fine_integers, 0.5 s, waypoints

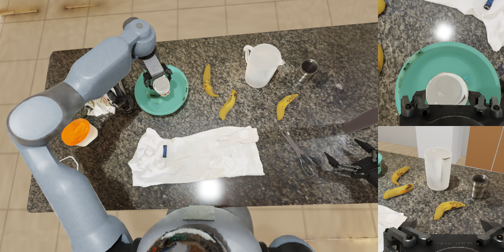R 303 -443 241, 76 31 -57, 39 -92 1, 103. L 577 165 168, -1 0 -100, -48 88 0, 69. Camera 156 -35 1020, 27 9 -96, 1 -100 -10
30291,-44347,24142,-25852,-5341,-13538,10320,57686,16452,16790,7723,-30377,-2,6880

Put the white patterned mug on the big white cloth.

30291,-44346,24142,-25852,-5341,-13538,10320,51672,31471,17547,9904,-30564,-1133,6224
